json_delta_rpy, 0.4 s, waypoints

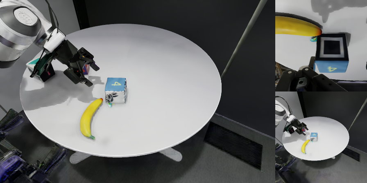R 552 -49 99, 27 -56 -78, 91 42 1, 84. Camera 239 -424 517, 59 34 -73, 52 -85 3

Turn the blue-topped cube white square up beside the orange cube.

{"arm": {"position": {"x": 7.6, "y": -37.0, "z": 0.3}, "rotation": {"roll": 0.1, "pitch": 0.4, "yaw": 6.2}}}
